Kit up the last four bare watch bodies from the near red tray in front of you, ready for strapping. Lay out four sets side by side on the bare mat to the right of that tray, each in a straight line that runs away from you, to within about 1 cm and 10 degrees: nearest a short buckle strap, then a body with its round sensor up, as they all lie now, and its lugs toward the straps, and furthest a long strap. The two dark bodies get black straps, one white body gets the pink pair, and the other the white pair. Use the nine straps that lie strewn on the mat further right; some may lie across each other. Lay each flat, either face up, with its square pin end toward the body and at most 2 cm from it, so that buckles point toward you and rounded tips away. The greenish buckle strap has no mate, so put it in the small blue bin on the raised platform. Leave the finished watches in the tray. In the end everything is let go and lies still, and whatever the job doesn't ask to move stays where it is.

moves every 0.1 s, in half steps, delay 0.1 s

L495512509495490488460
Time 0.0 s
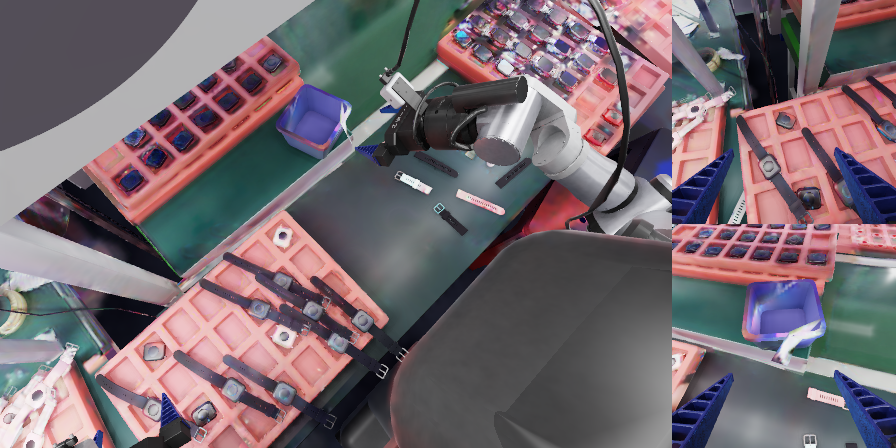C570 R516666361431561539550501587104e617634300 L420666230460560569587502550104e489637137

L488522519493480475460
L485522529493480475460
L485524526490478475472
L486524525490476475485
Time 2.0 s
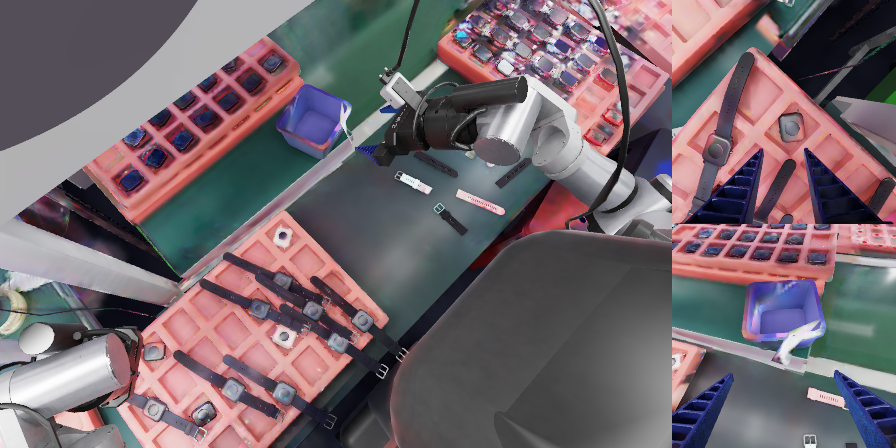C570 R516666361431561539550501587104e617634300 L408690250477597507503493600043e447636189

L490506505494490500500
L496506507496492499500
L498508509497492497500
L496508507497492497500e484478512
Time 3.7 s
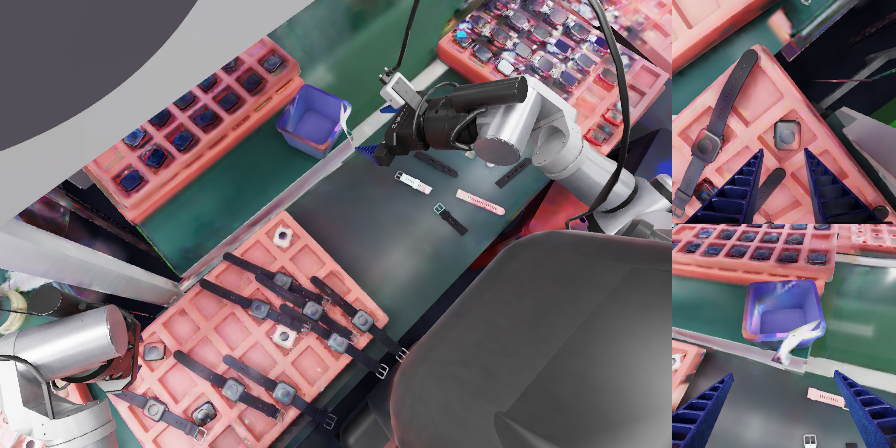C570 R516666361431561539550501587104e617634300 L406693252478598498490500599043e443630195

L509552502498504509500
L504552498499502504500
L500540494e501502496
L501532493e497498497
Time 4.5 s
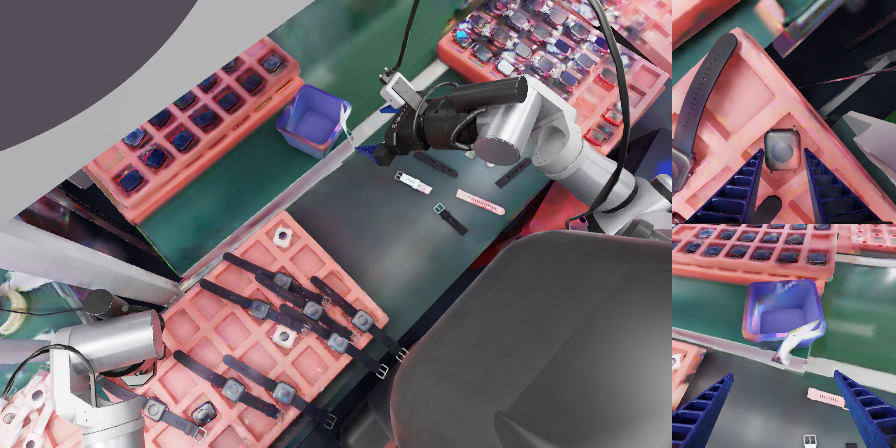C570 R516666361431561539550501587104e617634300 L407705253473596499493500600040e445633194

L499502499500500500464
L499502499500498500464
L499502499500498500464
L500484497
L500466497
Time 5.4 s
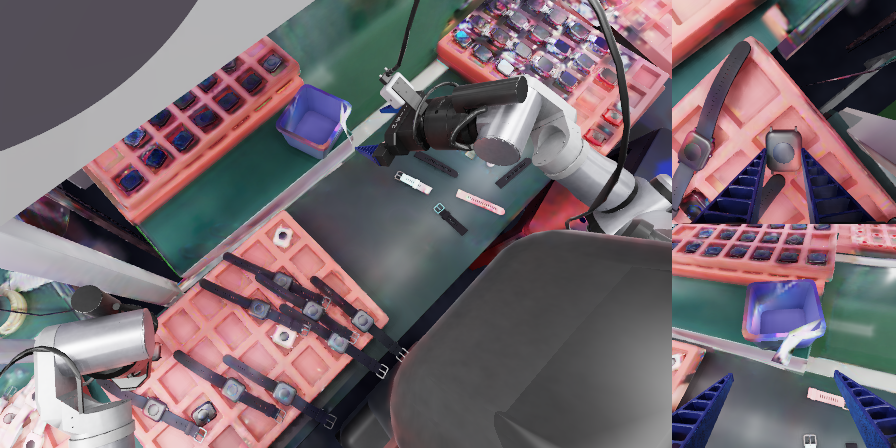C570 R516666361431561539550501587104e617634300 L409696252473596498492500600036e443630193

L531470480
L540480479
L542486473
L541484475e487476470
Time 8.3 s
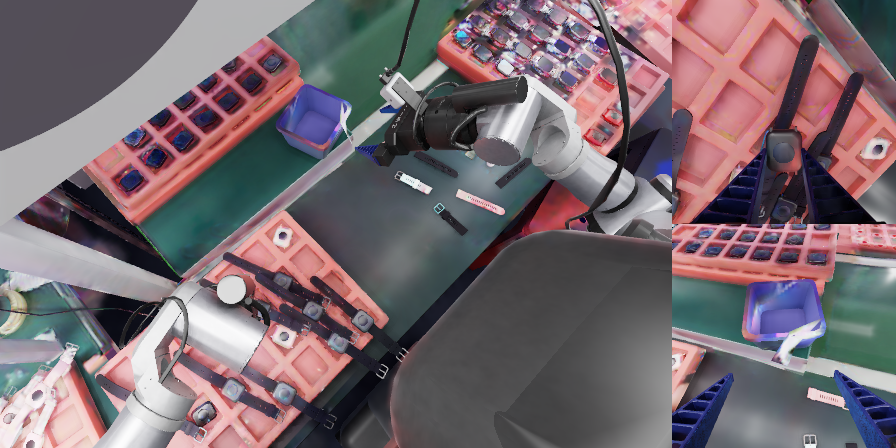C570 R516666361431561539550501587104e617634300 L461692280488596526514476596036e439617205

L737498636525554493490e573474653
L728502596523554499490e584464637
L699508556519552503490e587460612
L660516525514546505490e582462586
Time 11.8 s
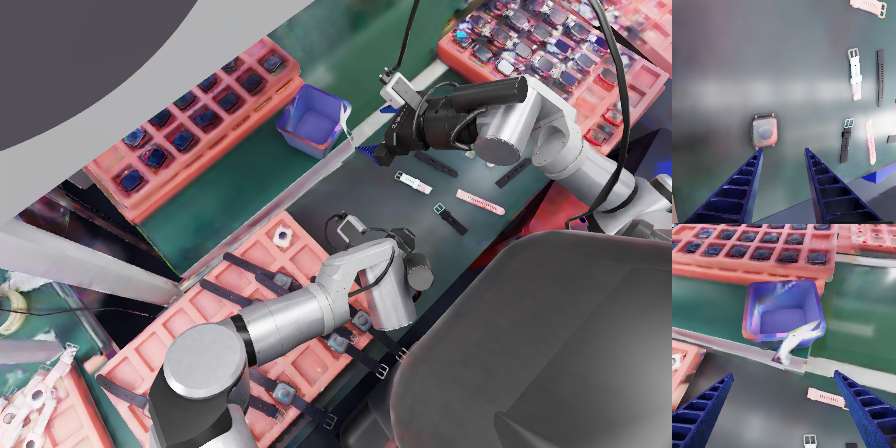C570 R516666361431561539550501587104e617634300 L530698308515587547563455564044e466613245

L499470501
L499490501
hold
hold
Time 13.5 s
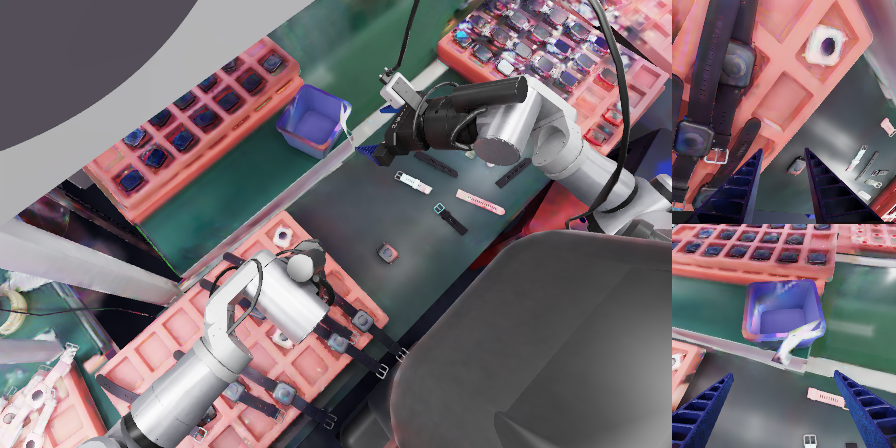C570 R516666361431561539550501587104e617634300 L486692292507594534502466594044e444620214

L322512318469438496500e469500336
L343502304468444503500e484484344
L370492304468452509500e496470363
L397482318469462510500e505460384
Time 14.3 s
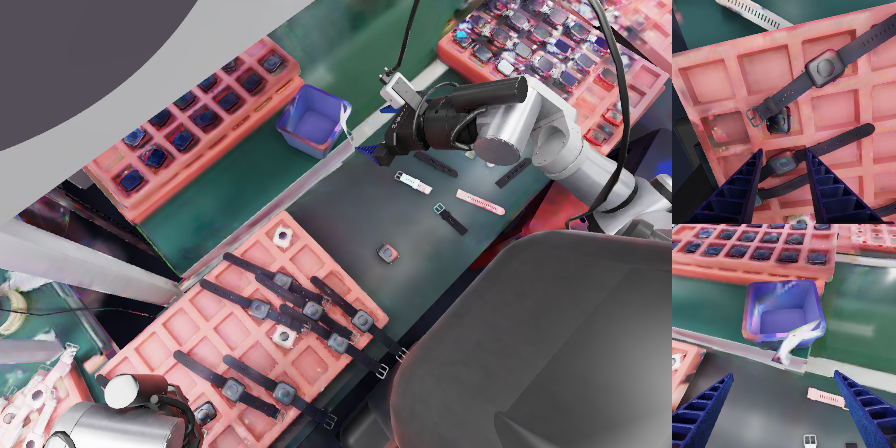C570 R516666361431561539550501587104e617634300 L436689225488599494444499583044e438612164

L500500494
hold
hold
hold
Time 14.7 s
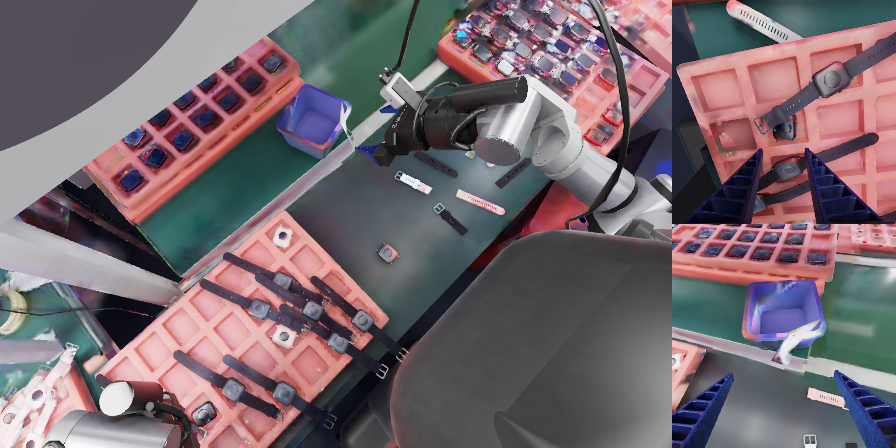C570 R516666361431561539550501587104e617634300 L435688223488599492443499582044e438611163

L501522501
L503540503
L507554501
L506554502
L506556500499498499500
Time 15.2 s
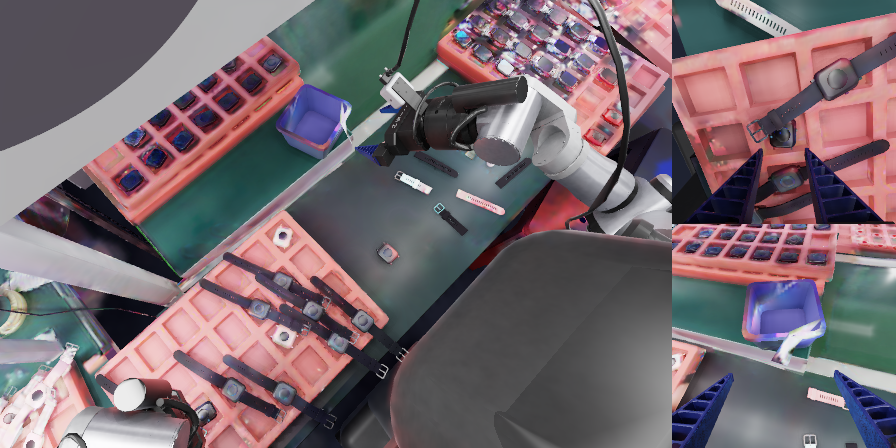C570 R516666361431561539550501587104e617634300 L435696224488599493443499582044e439615164

L504554498
L504544498
L504532498
L501522499
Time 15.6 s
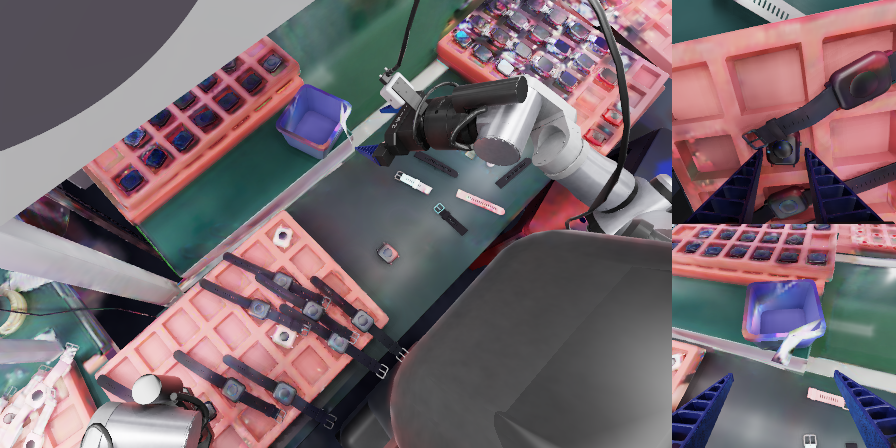C570 R516666361431561539550501587104e617634300 L435706224488599493443499582044e441620165

L501516499
L501508499500500500460
L503504500499500499460
L504504498499500499464
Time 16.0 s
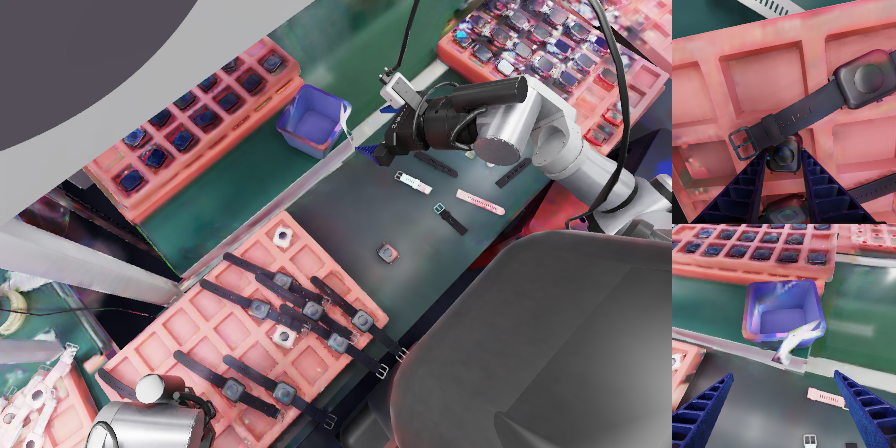C570 R516666361431561539550501587104e617634300 L435707224488599493442499582037e442621165

L504504498499500499464
L504504498500500500464
L504486498
L504470498
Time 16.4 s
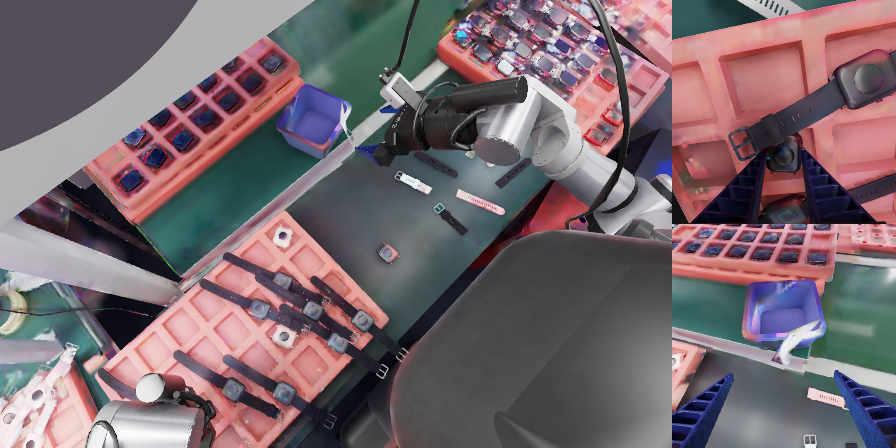C570 R516666361431561539550501587104e617634300 L436707224488599492442499582037e441621165

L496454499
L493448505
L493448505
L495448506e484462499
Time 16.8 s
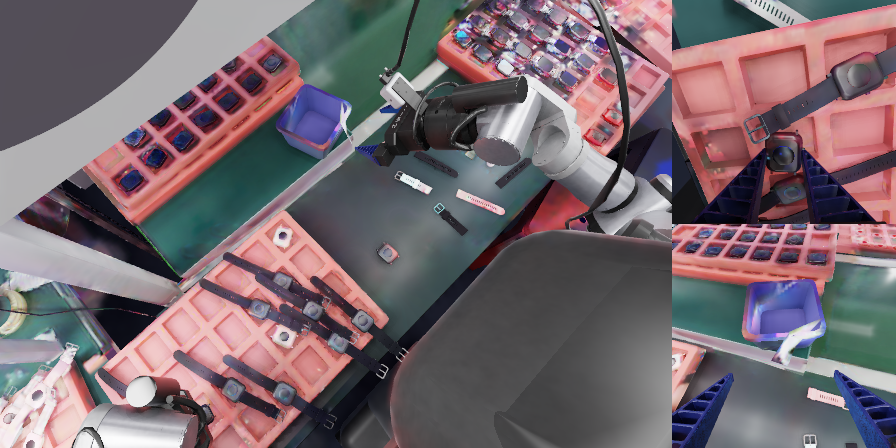C570 R516666361431561539550501587104e617634300 L436699223489599492442500582037e440617164

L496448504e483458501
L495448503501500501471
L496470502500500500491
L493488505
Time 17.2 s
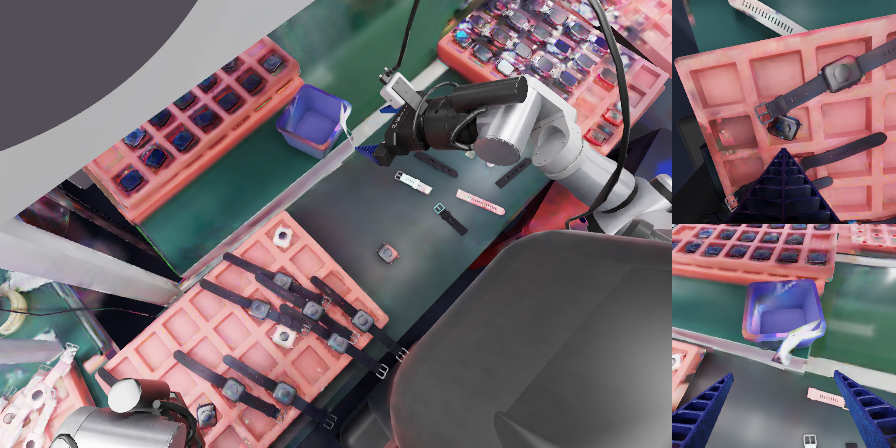C570 R516666361431561539550501587104e617634300 L436689223489599492442500582000e438610164

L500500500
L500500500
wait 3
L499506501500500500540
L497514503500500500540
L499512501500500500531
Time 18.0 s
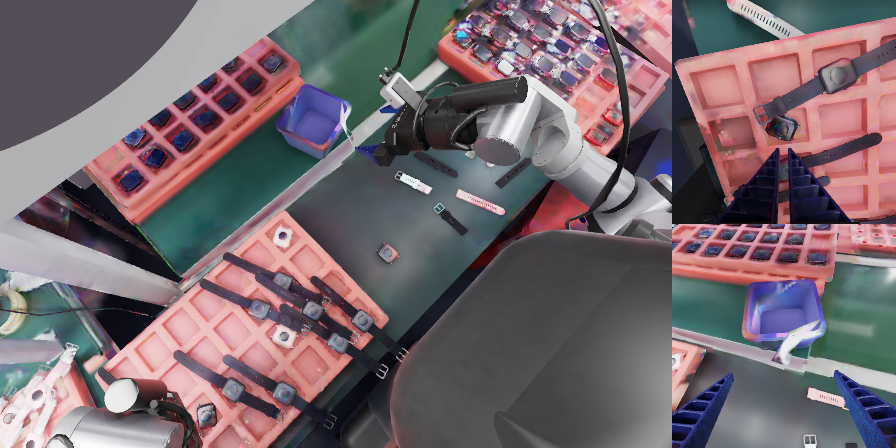C570 R516666361431561539550501587104e617634300 L436690223489599492442500582021e437610164

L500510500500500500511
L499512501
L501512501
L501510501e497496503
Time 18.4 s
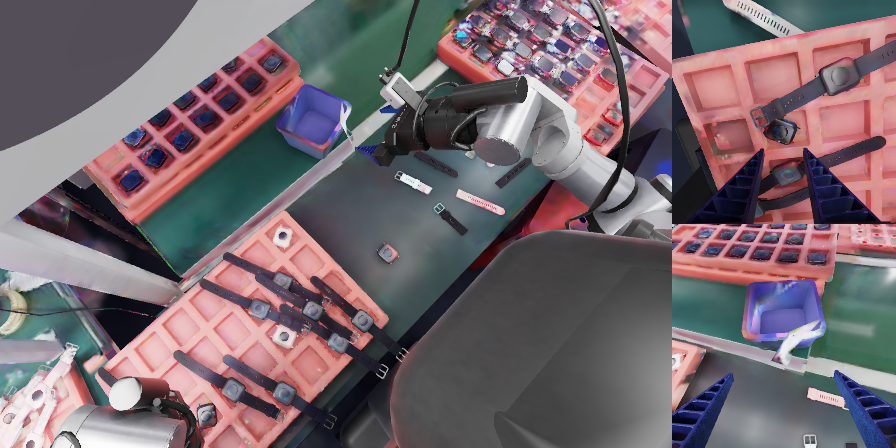C570 R516666361431561539550501587104e617634300 L435692223489599492442500582041e438611164

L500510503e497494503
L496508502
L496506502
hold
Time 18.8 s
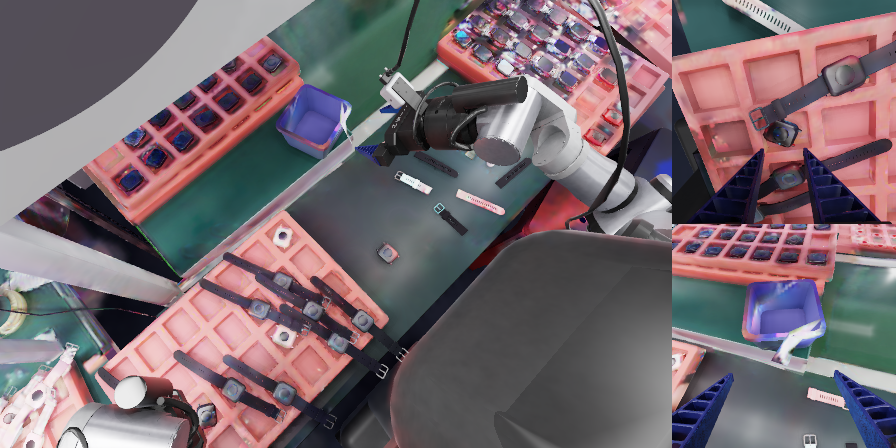C570 R516666361431561539550501587104e617634300 L436694223489599492442500582041e438611164

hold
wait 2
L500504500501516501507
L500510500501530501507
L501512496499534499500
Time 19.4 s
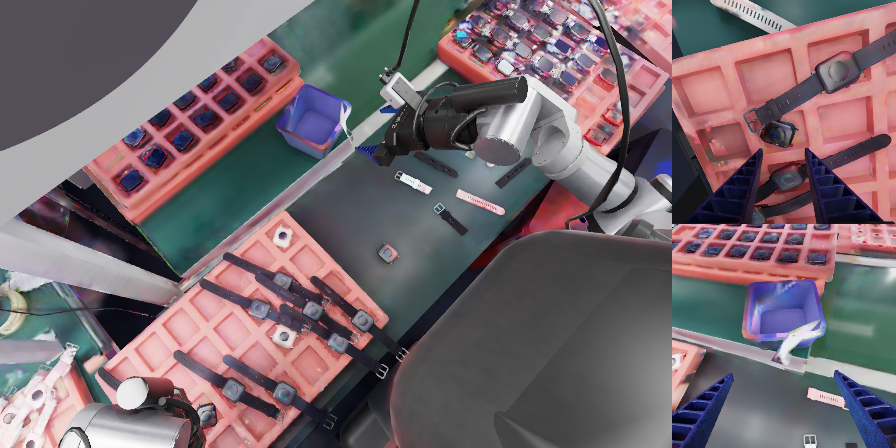C570 R516666361431561539550501587104e617634300 L435695224488599494449499586046e438611164

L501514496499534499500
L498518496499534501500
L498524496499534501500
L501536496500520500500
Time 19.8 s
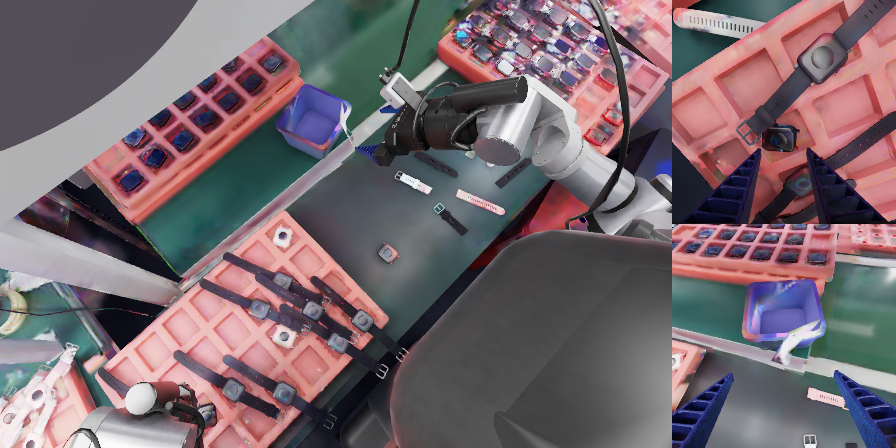C570 R516666361431561539550501587104e617634300 L435699224486599497477499597048e438612164

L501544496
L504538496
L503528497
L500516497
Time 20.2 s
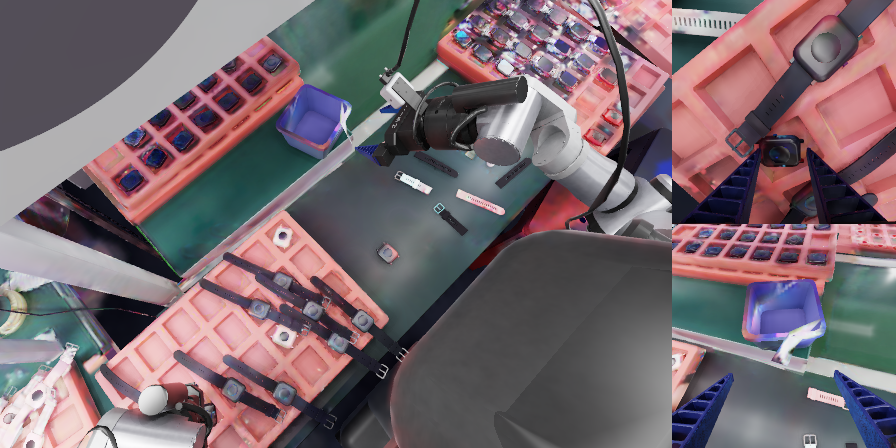C570 R516666361431561539550501587104e617634300 L435705224486599498479499598048e439614164

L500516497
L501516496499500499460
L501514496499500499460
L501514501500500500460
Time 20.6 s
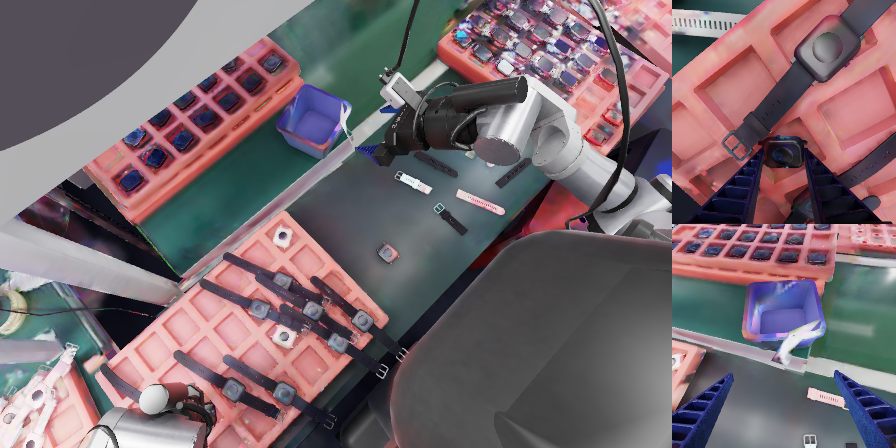C570 R516666361431561539550501587104e617634300 L435706223486599497480500598042e439615164

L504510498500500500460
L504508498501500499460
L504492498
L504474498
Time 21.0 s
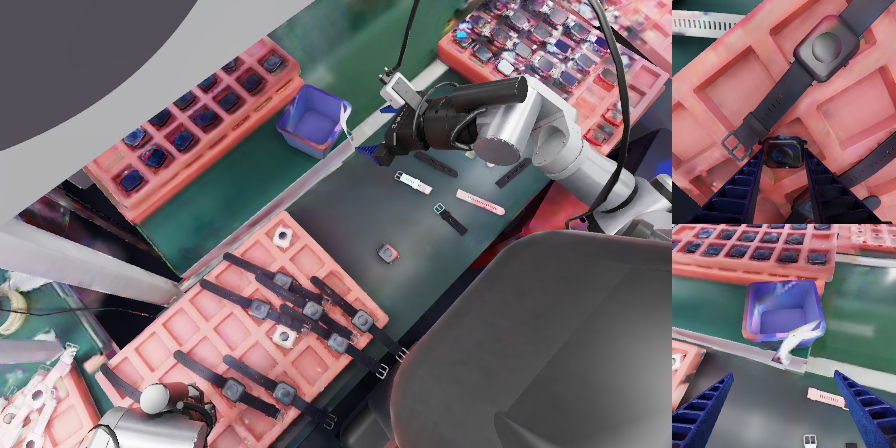C570 R516666361431561539550501587104e617634300 L436706223486599498480499598042e439614164

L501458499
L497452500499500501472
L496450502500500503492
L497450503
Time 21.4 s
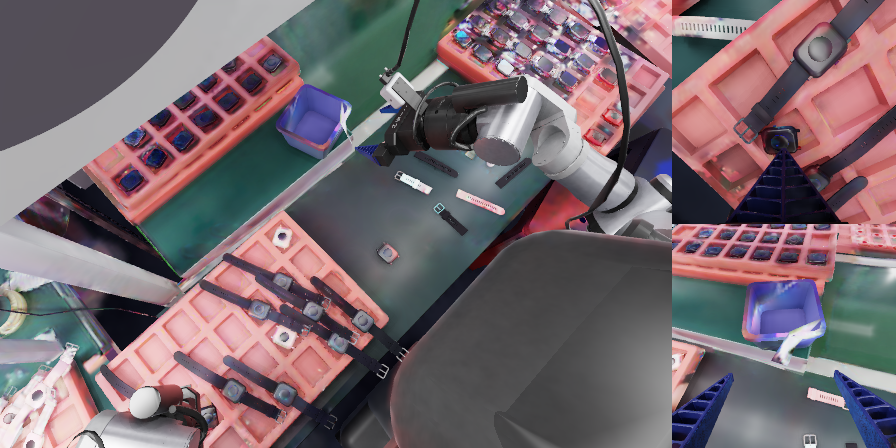C570 R516666361431561539550501587104e617634300 L436698223487599497480500598000e438610163

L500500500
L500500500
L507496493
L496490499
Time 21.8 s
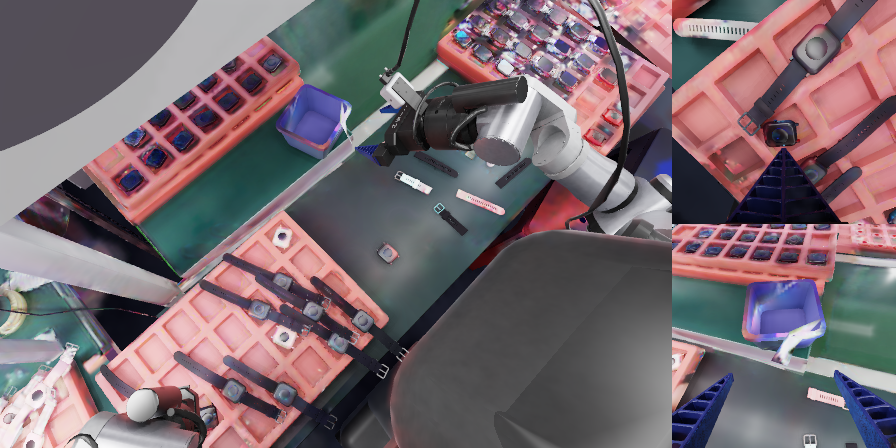C570 R516666361431561539550501587104e617634300 L437695223486599497480500598000e437609162

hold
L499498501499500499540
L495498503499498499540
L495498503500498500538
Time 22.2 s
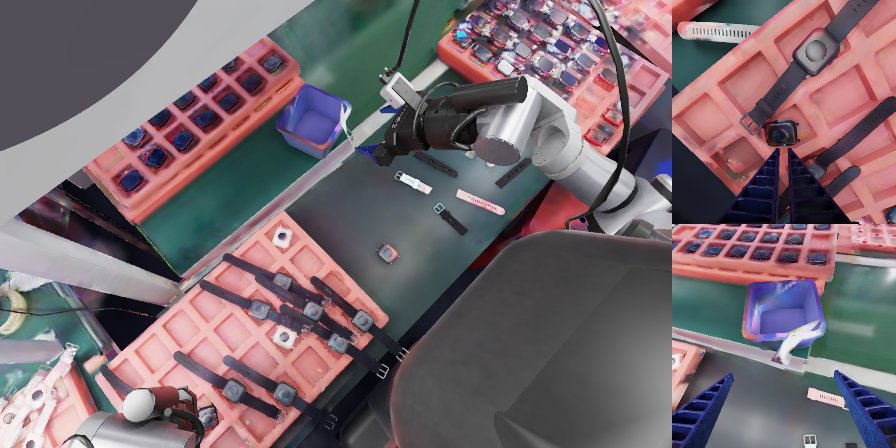C570 R516666361431561539550501587104e617634300 L436695223486599497480500598021e437608163

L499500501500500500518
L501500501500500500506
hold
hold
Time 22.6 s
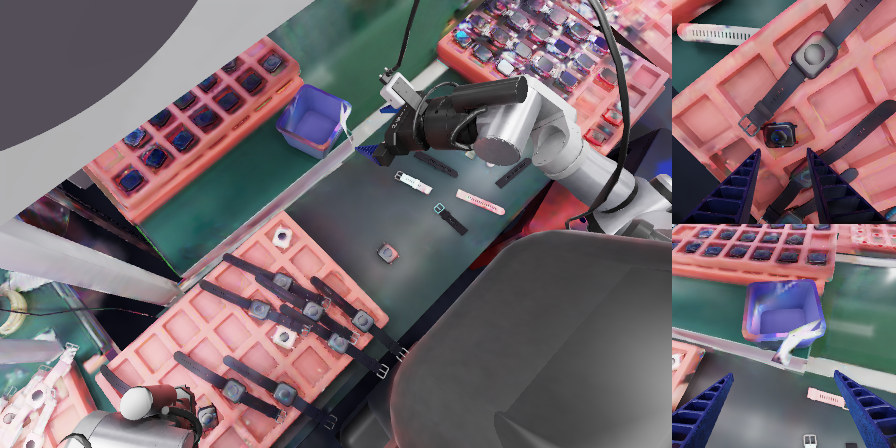C570 R516666361431561539550501587104e617634300 L436695223486599497479500598049e437608163

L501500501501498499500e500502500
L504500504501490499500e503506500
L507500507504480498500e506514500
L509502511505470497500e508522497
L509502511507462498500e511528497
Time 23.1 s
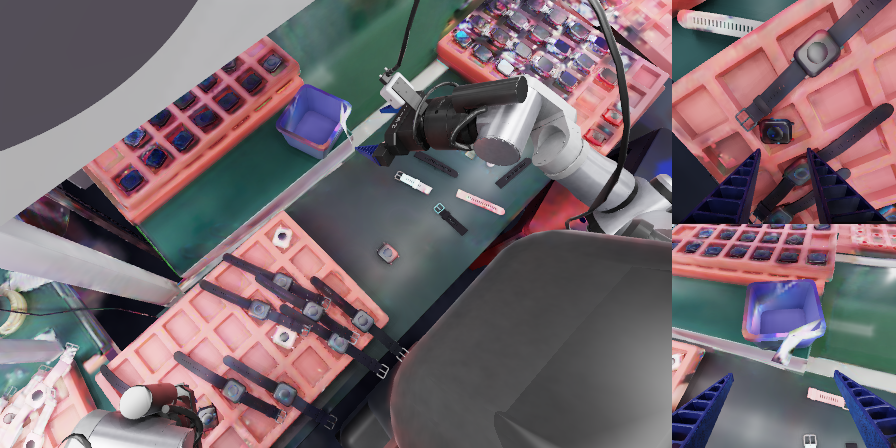C570 R516666361431561539550501587104e617634300 L437694225487599498469498595049e438610163

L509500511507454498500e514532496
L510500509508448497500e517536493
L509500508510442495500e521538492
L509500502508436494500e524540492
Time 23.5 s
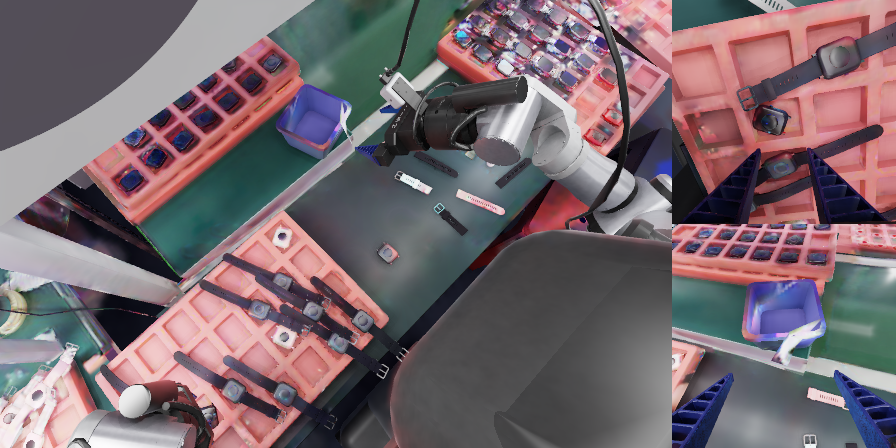C570 R516666361431561539550501587104e617634300 L439694227490600500433494574049e442618162

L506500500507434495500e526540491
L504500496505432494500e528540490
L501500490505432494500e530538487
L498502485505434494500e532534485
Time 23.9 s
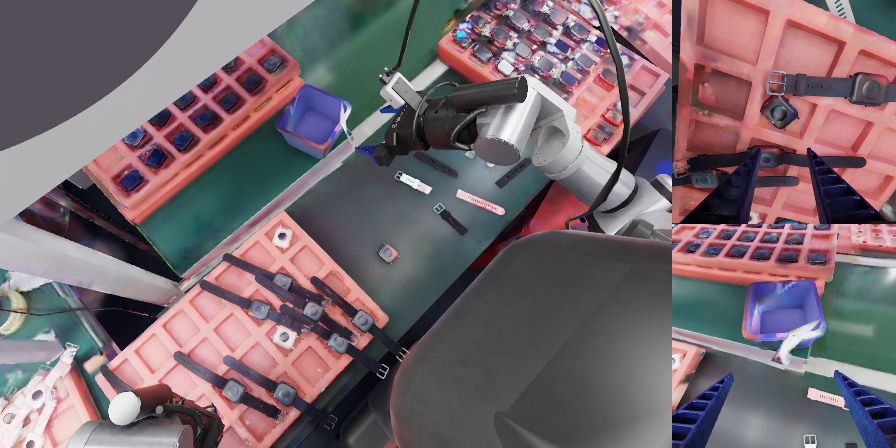C570 R516666361431561539550501587104e617634300 L439694227494600500407494537049e446625160

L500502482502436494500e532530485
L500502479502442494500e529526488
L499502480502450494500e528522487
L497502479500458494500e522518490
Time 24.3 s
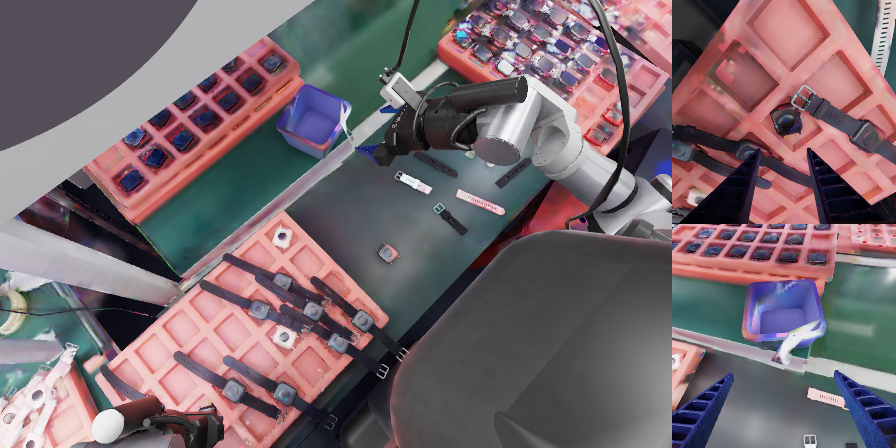C570 R516666361431561539550501587104e617634300 L439694224498600500400498493049e452631157

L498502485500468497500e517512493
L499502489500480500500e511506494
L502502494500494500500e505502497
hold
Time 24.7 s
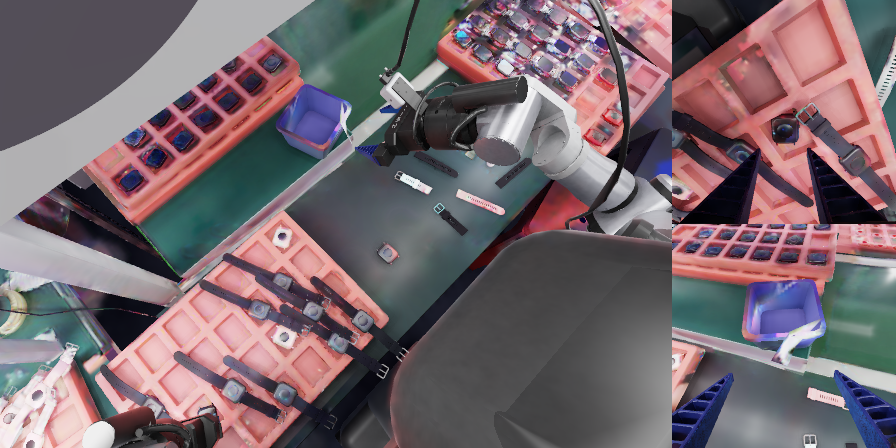C570 R516666361431561539550501587104e617634300 L439695221499600500404499473049e455634157

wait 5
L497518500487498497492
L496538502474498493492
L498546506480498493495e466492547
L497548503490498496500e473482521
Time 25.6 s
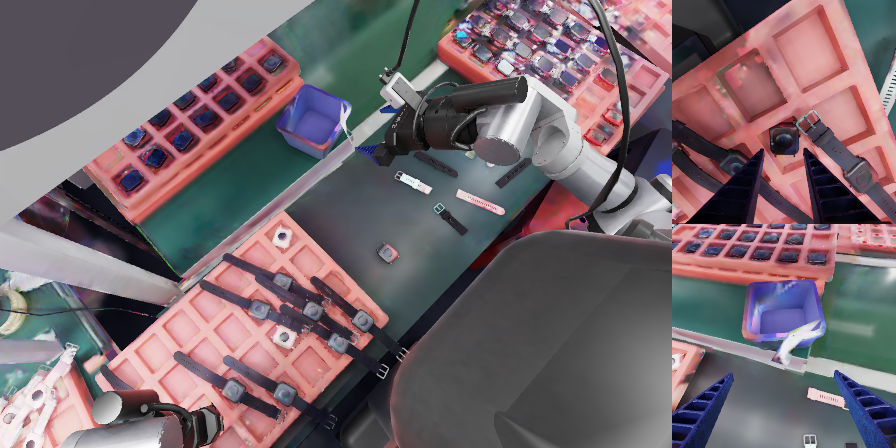C570 R516666361431561539550501587104e617634300 L439700221503599490404500472041e453635162

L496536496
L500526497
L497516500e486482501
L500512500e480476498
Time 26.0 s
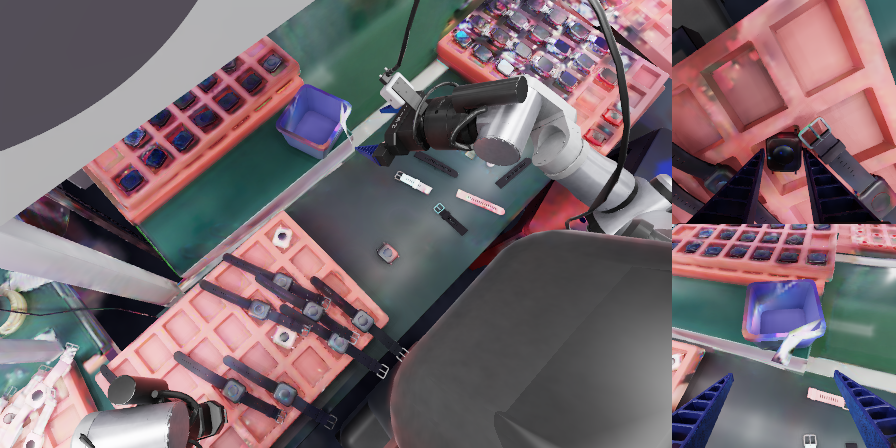C570 R516666361431561539550501587104e617634300 L439707221504599487404500472041e450633164

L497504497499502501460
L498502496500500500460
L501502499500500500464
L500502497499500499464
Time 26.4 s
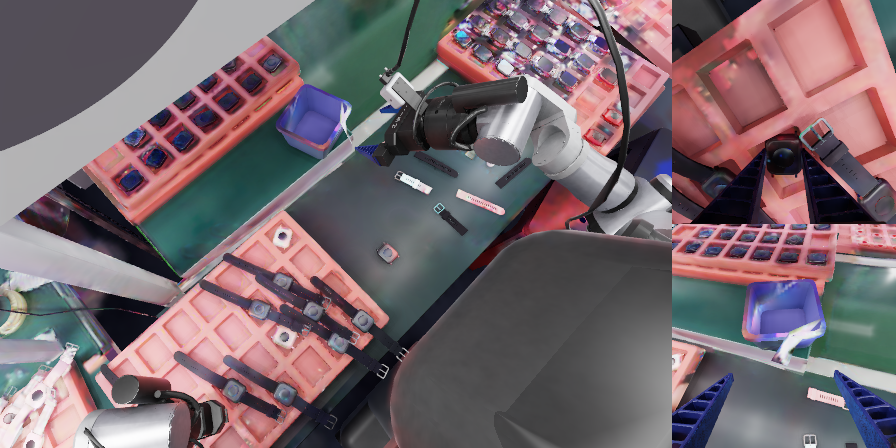C570 R516666361431561539550501587104e617634300 L438707222503599487404500472036e448630164

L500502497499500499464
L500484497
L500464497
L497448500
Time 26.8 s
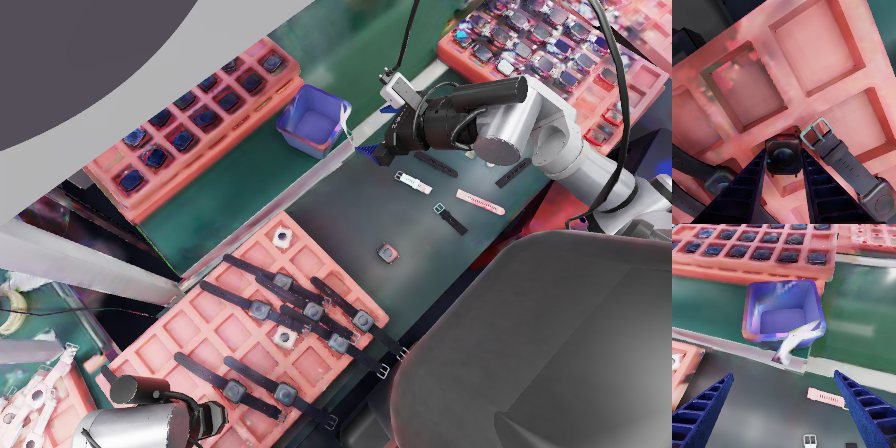C570 R516666361431561539550501587104e617634300 L439704221505599486404501472036e446628164

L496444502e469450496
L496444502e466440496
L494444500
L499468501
